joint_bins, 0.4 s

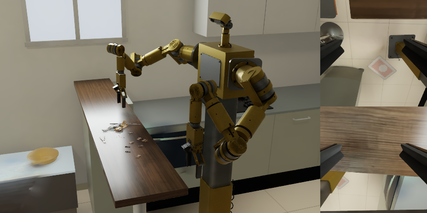R joints -47 41 85 -101 58 134 27, 433 -454 44, 2 1 -100, 5 -100 -1, 91. L joints 34 50 -61 -114 -77 135 -69, 350 478 41, 0 0 -100, -3 -100 0, 91. Camera 946 1674 835, -33 -88 -34, -94 35 0

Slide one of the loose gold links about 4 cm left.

128 128 128 128 128 128 128 255 103 154 173 164 139 79 185 255
